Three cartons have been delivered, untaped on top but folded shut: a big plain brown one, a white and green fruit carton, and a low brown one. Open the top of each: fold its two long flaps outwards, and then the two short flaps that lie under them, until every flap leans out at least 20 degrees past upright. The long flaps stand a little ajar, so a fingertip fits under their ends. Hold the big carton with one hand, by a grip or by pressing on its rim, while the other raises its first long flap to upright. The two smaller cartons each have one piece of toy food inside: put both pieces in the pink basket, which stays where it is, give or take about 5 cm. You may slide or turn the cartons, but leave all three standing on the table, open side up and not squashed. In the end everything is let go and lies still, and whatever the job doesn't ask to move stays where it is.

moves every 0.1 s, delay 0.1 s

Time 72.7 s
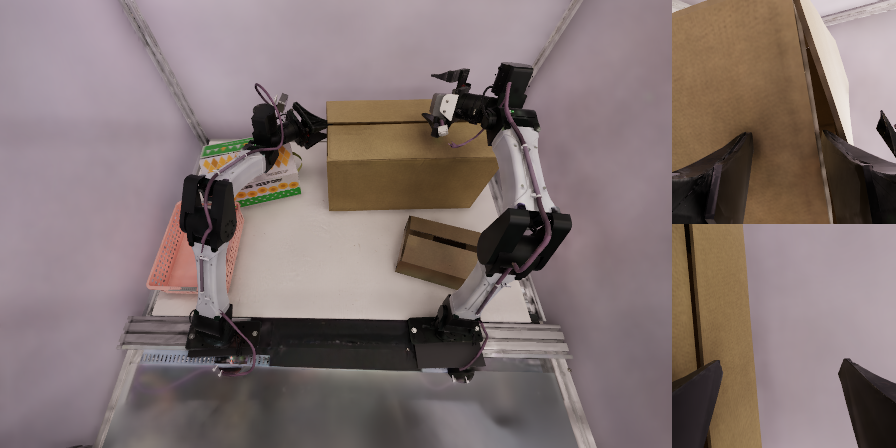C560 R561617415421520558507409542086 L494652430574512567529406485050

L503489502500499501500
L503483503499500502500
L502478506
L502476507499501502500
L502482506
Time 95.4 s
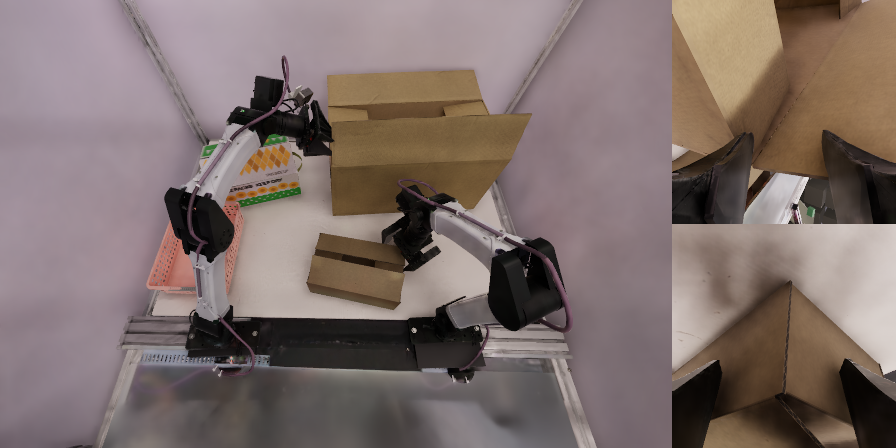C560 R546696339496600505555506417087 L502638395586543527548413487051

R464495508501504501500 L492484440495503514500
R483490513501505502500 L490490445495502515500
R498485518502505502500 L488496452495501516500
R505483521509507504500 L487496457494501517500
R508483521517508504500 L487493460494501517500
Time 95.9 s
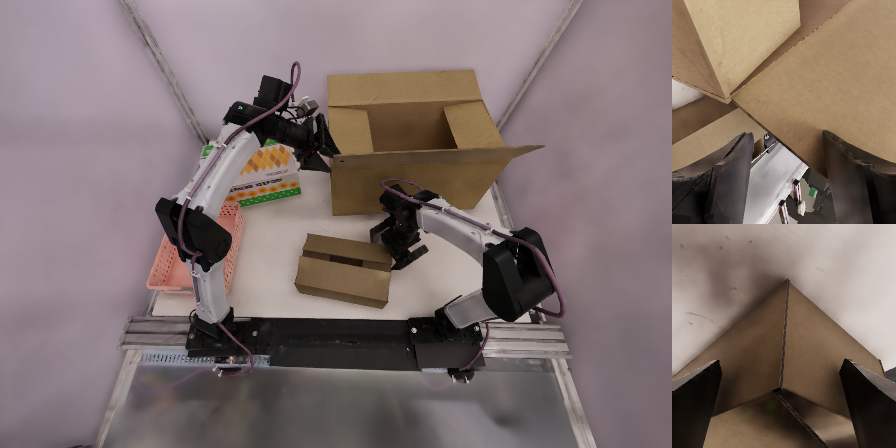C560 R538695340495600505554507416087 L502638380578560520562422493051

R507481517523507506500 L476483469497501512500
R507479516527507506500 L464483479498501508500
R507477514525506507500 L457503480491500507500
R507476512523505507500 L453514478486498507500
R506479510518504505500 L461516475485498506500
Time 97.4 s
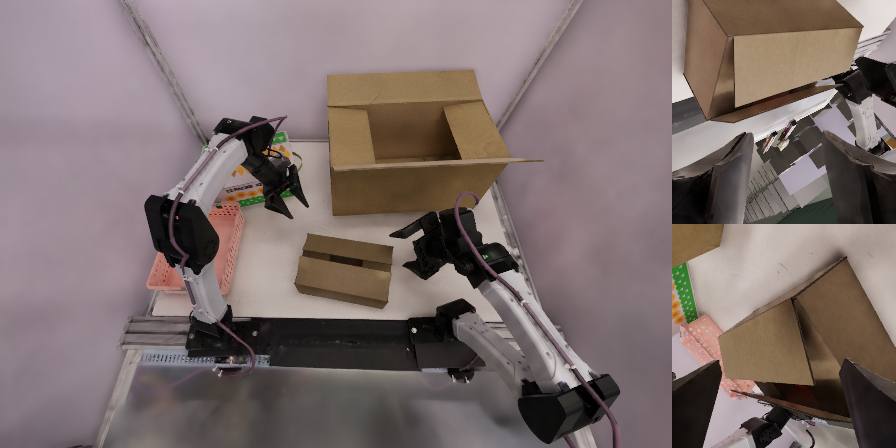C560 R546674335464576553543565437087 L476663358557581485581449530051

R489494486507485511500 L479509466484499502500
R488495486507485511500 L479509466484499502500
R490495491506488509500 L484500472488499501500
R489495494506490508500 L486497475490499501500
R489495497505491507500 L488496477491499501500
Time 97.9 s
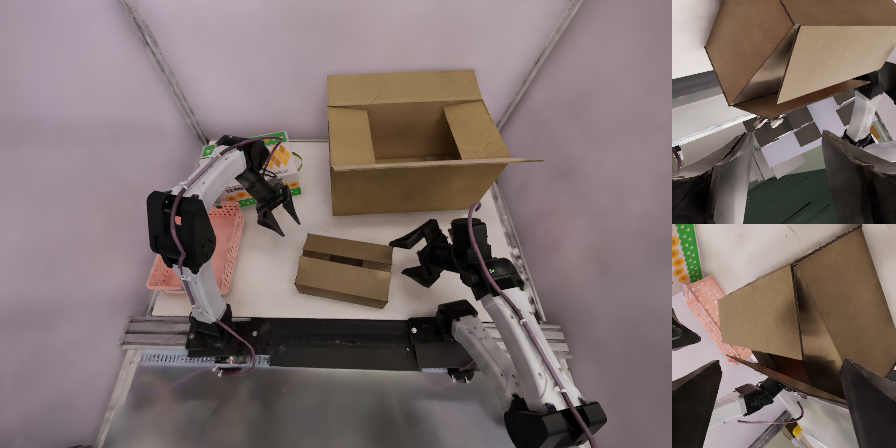C560 R544673329449569552543572446087 L470672350554579472582458540051

R490496498505492507500 L487497476490499502500
R491494501506493507500 L488496478491499502500
R493493503507494506500 L489494481492500501500
R493492503507494506500 L490493481493500501500
R493492504507495505500 L490493482493500501500
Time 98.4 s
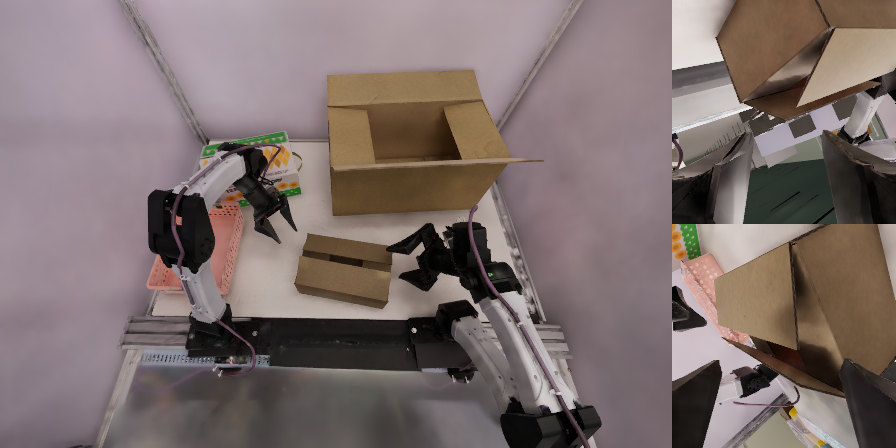C560 R542674326442565548542575449087 L468676347553578466582463544051

R493493504506495505500 L490494481492500501500
R494494504506495505500 L490494482492499501500
R495494504506496504500 L491493484493500501500
R496494505505497504500 L493491485494500501500
R496493506505498503500 L494489488495500501500
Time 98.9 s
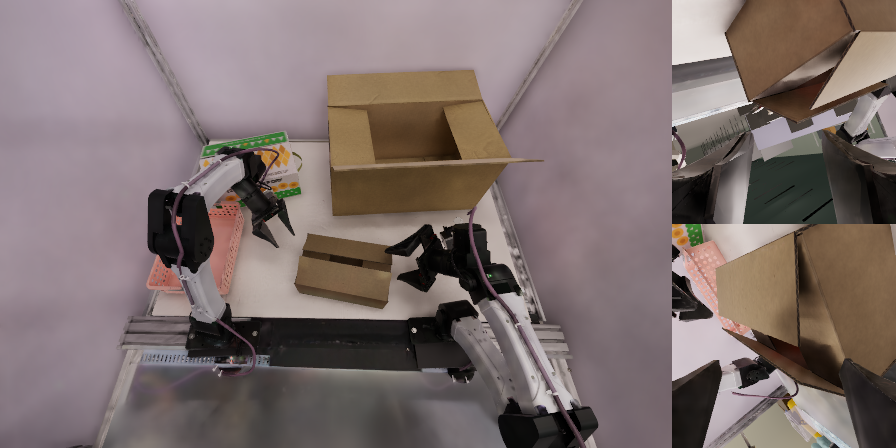C560 R541674325438563547542577452087 L466678345552577463582466545051

R497493506505498503500 L495489488495500501500
R497493507505499502500 L495489488495500500500
R497494506505499502500 L495488488495500500500
R498495506504499502500 L495489488495500500500
R498496504503499502500 L497489489496500500500
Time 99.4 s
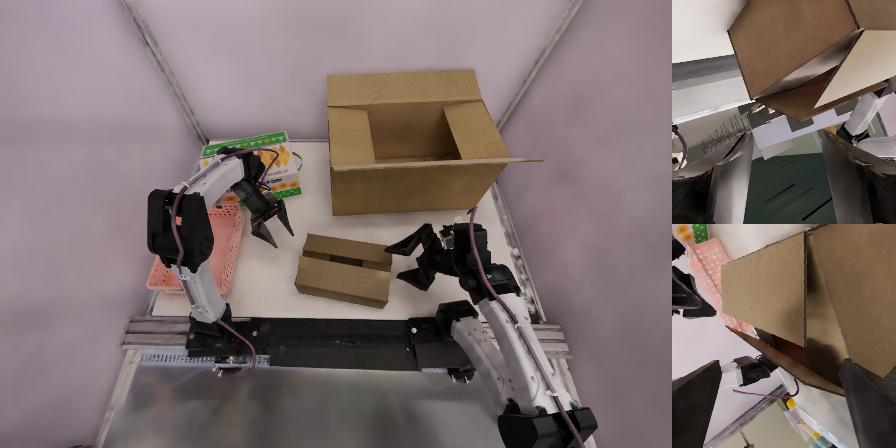C560 R540673326436561548541579455087 L465678344552577462583467546051

R499497502 L498491492
L499493494
L500496497
hold
hold
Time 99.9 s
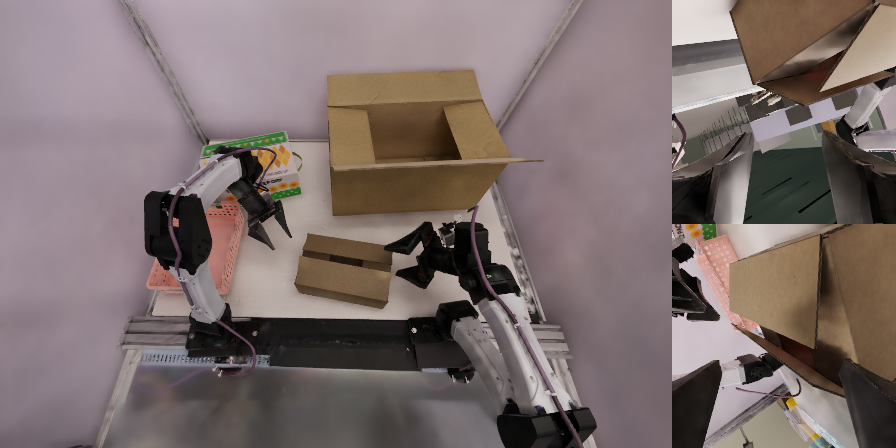C560 R540672327435558549540581457087 L464675341551576460583468547051

L501501501
hold
L501501501
L501501501
L501501501
L501501502
L501501502
L501501502
L501501502
L501501502
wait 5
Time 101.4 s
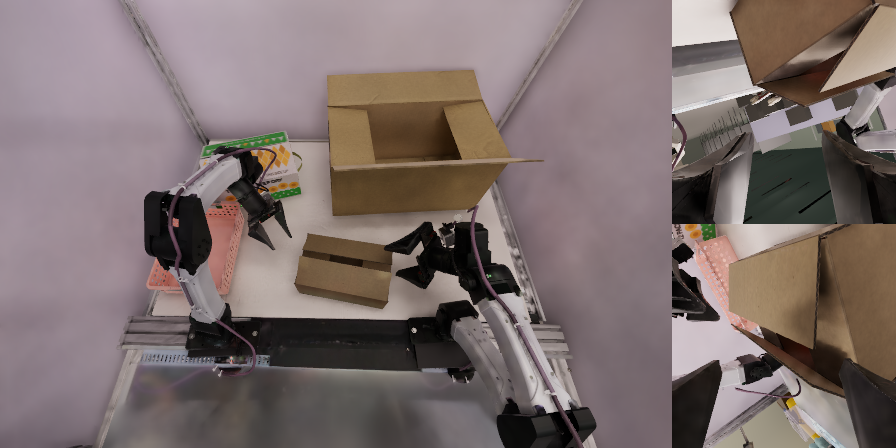C560 R540672327435558549540581457087 L464675341552576460583468546051

R495501497500497499500 L497504492497501501536
R489502493500494500500 L494509484494502501536
R485503494500494500500 L492513477491503501527
R483503498500496500500 L490514474491504502500
R485502505 L490513477492504502500
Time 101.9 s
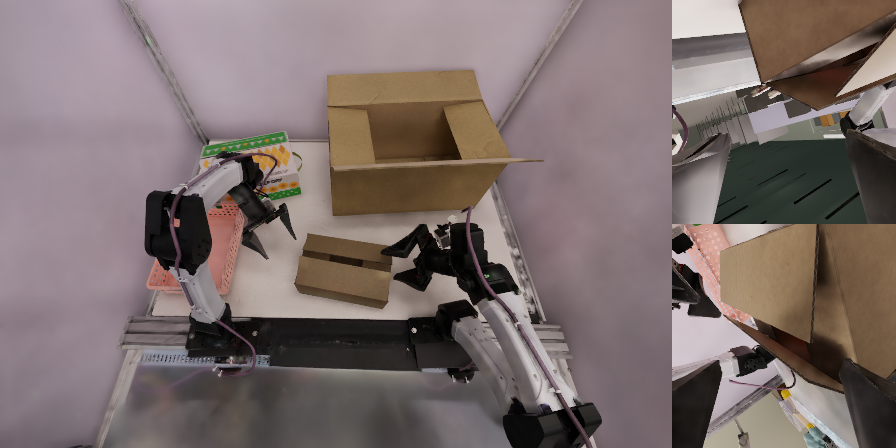C560 R537674324432559543543580458087 L464678337551573455583472548086

R485501510503503500500 L490513478492504502500
R487502512503504501500 L492514481493503502500
R489502512504504501500 L494515483494502503500
R493502513504505501500 L498515485493500503500
R495503512504504501500 L501515487493499504500
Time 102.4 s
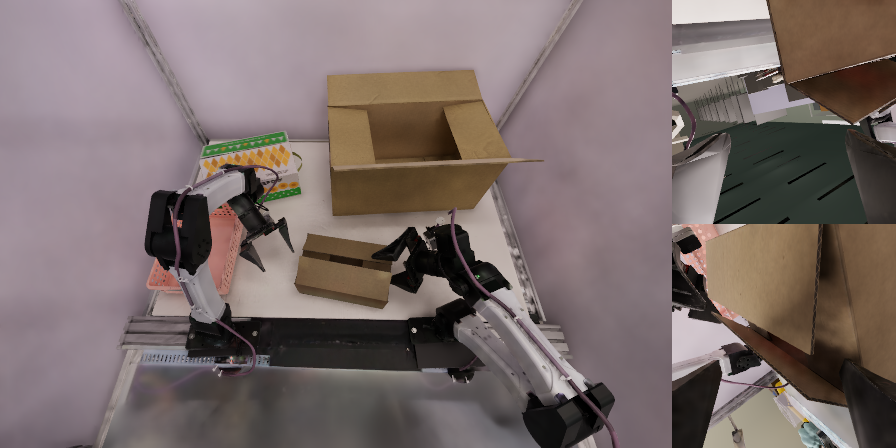C560 R533677324432561541545579458087 L462682330549569447584478549086

R499506507502504500500 L503511489492497505500
R502510503500503498500 L505508490490496505500
R506518499497503495500 L505504491489495505500
R508523495495503494500 L505502491489494504500
R510528493493503492500 L505500492489494504500
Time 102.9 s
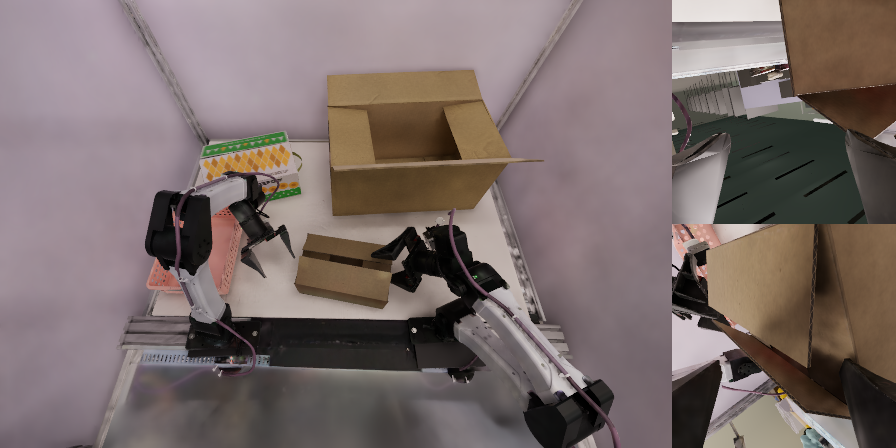C560 R533678325433561542545579458087 L462685327548568444583484553086

R510529492492503492500 L504500493490495503500
R511532490491503491500 L504499494491496503500
R512535489490503490500 L503499494492496502500
R513537488489503489500 L503499494492496502500
R515540487488503488500 L503499493492497502500
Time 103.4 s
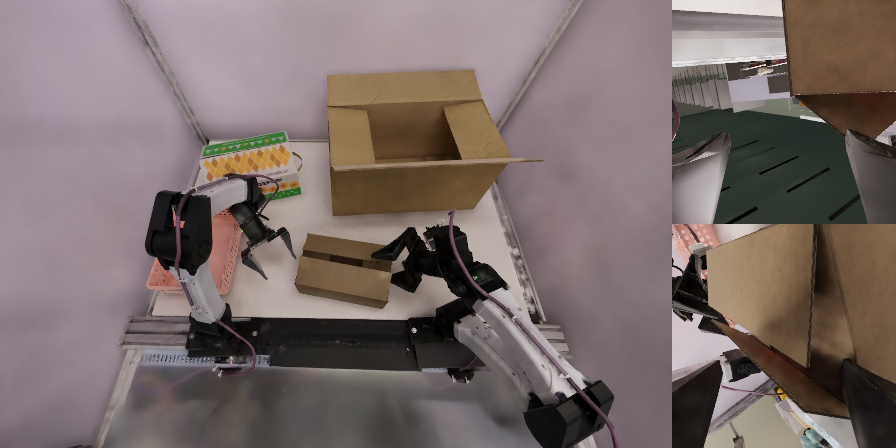C560 R533678325433561543544579458086 L463685326549566443581490558086

R516542486487503487500 L503498494492497502500
R517545485486503487500 L503498494492497502500
R517546484486503486500 L502498494492497502500
R517546484486503486500 L502498494493498501500
R517545484487503486500 L502498494493498501500
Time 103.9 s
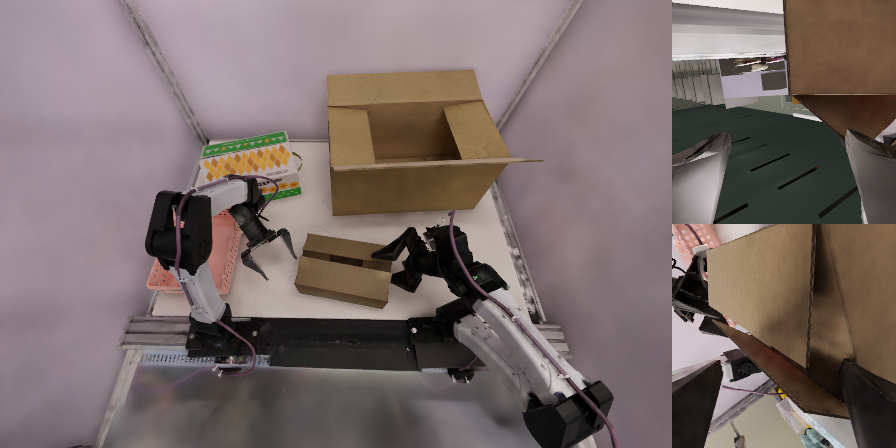C560 R533678325433560543544579458085 L463685325550565442579493560086

R517545485487503486500 L502498494494499501500
R517545485487503486500 L501499494494499501500
R517545485487503486500 L501499495494499501500
R517545485487503486500 L501499496495500501500
R517545485487503486500 L500499497496500500500
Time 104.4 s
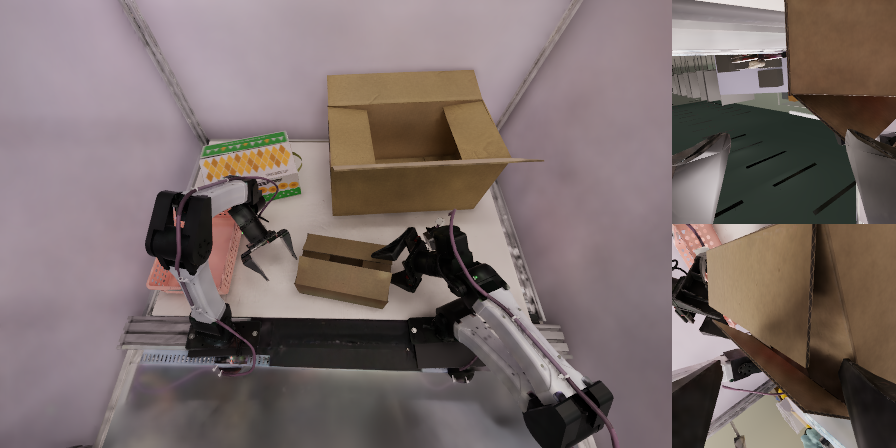C560 R533678325433560542544579458085 L464685325550564441579495562086

R517545485487503486500 L500499497
R517545485487503486500 L500498499
R517545485487503486500
R517545485487503486500
R517545485487503486500
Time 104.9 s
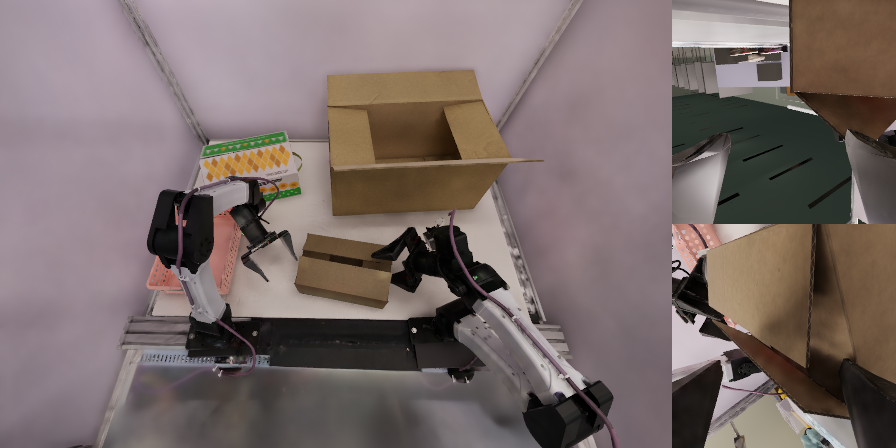C560 R533678325433560542544579458085 L464685324550562439579497562086

R517545485487503486500
R517545485487503486500
R517545485487503486500 L506499500498499502500
R517545485487503486500 L513498499496497505500
R517545485487503486500 L518497496495498503500
R517545485487503486500 L521496496495498501500
R517545485487503486500 L518492494498497500500
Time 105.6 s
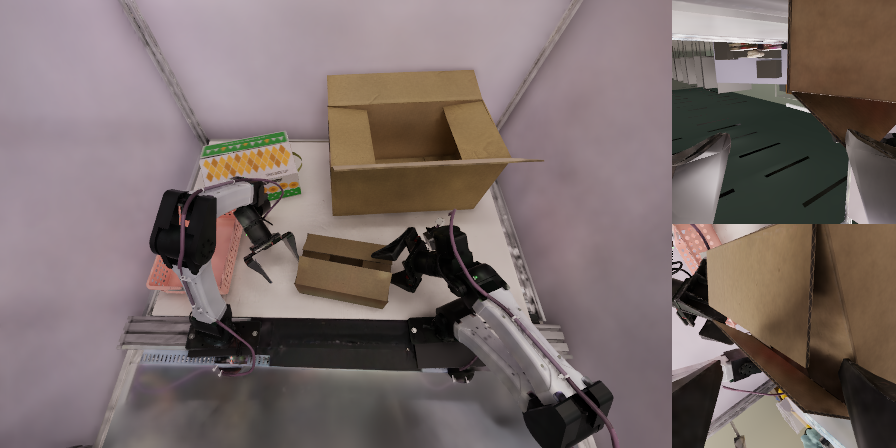C560 R533678325433560542544579458085 L467684322549560437579501562086

R517545485487503486500 L515489493500496500500
R517545485487503486500 L511485487504496500500
R517545485487503486500 L508481482508496499500
R517545485487503486500 L506481472512496499500
R517545485487503486500 L505483464514496499500
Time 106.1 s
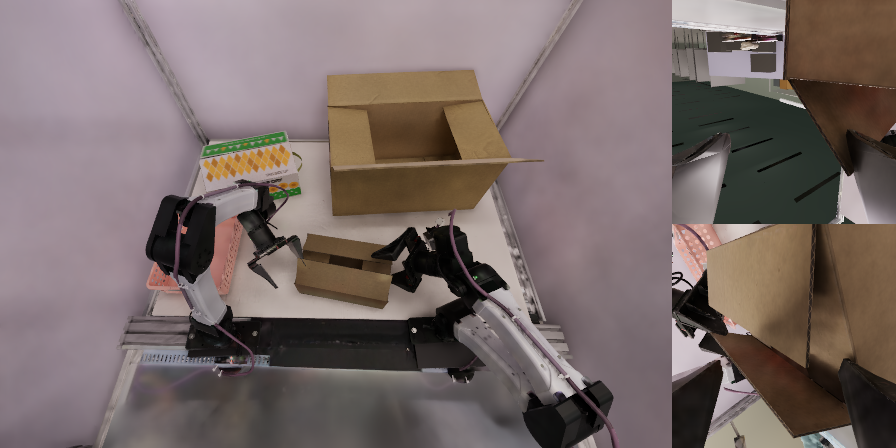C560 R533678325433560542544579458085 L471680317550560437577503564086

R517545485487503486500 L503492460515495498500
R517545485487503486500 L502498460515494498500
R517545485487503486500 L503501476512495497500
R517545485487503486500 L503511481510495497500
R517545485487503486500 L503520483510495497500
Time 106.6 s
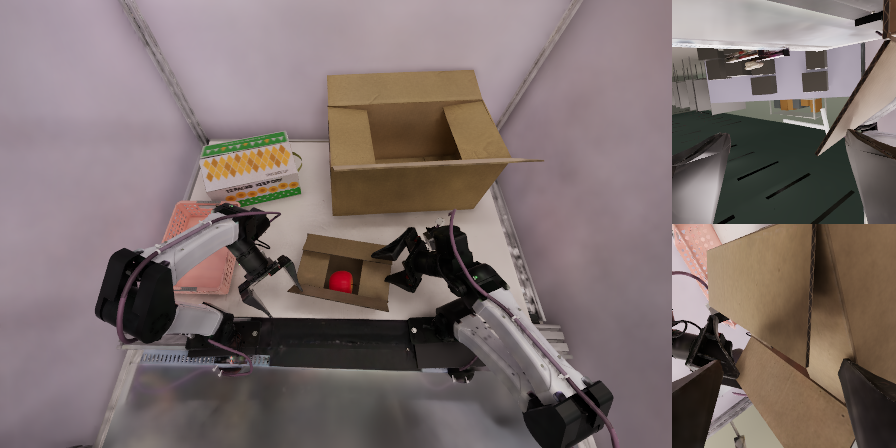C560 R533678325433560542544579458085 L470677299552567447575494565086

R517545485487503486500 L503522486512496497500
R517545485487503486500 L505516494516496496500
R517545485487503486500 L506496510520498495500
R517545485487503486500 L503483516521499495500
R517545485487503486500 L495474520526501496500
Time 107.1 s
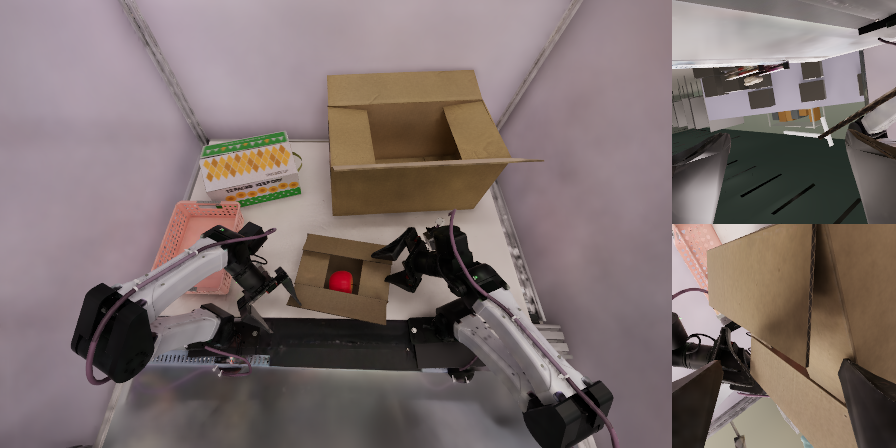C560 R533678325433560542544579458085 L470681292555571455573485566086

R517545485487503486500 L488469523531502497500
R517545485487503486500 L482475532534501498500
R517545485487503486500 L480483538534500499500
R517545485487503486500 L485492547534499499500
R517545485487503486500 L491495553534500498500
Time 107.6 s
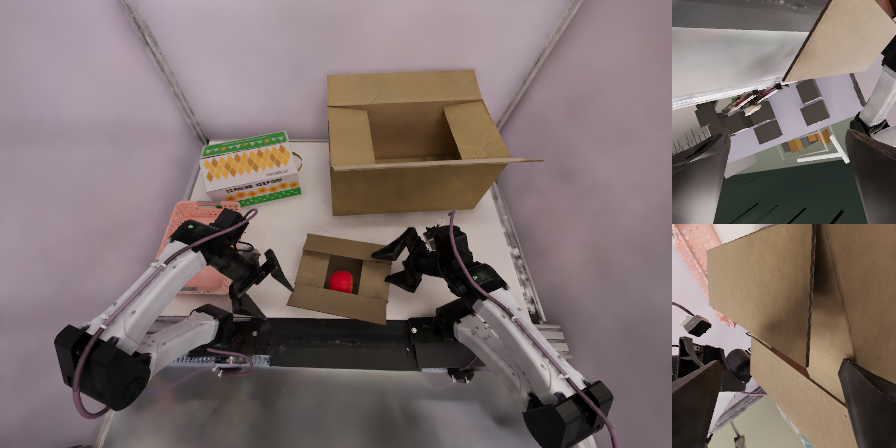C560 R533678325433560542544579458085 L466671300560577478570463561086

R517545485487503486500 L496496547530501498500
R517545485487503486500 L503497553532500496500
R517545485487503486500 L508498559534498495500
R517545485487503486500 L508499554530498495500
R517545485487503486500 L513501558531496493500
